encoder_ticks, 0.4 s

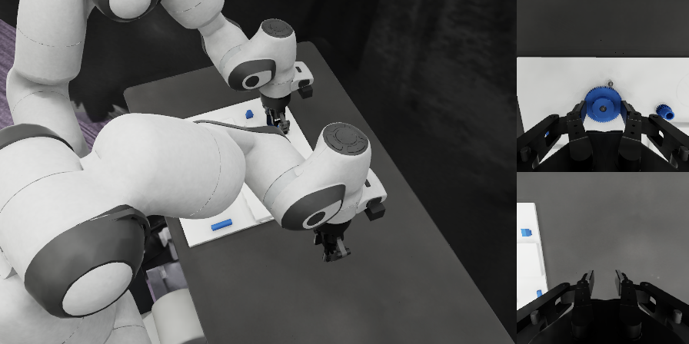R joints 3 -11 10 -149 3 138 -32, 415 -157 187, 0 0 -100, -5 -100 0, 32. L joints 1 22 1 -134 0 157 -39, 513 275 38, 1 0 -100, -5 -100 0, 50. Camera 86 -585 1140, 24 54 -80, 91 -41 0
2083,1922,2157,348,2084,3622,1681,32,2062,2295,2061,519,2044,3830,1602,50

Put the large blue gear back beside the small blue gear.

2083,1922,2157,348,2084,3622,1681,32,2062,2291,2062,515,2044,3826,1601,50
